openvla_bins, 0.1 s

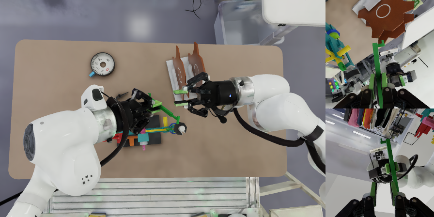R 45 -31 675, -97 11 -20, 4 95 31, 24. L -21 -6 681, 68 -21 70, 12 -91 -39, 8. Camera 1020, 6 -8 -99

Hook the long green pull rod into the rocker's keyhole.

128 128 128 128 128 128 76 127 125 130 125 132 124 0
